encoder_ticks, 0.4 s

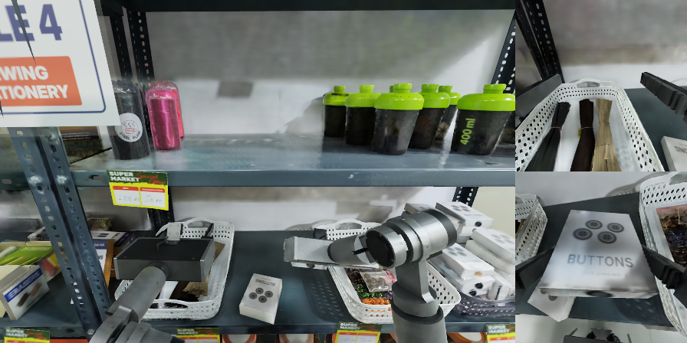R joints 152 -105 -105 -100 -3 116 22, 594 -119 122, 73 14 -67, 4 -99 -16, 85. L joints -97 -117 148 -125 62 78 -21, 611 169 198, 99 -4 -14, -4 -100 0, 92. Torso joints 521. Base. Camera 129 0 516, 94 0 -33, 0 -100 -1
3778,853,858,909,2012,3366,2297,85,946,718,3734,624,2753,2931,1810,92,521,0,0,2048

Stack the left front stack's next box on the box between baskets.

3823,745,639,1042,1893,3359,2487,45,946,718,3734,624,2753,2931,1810,92,521,0,0,2048
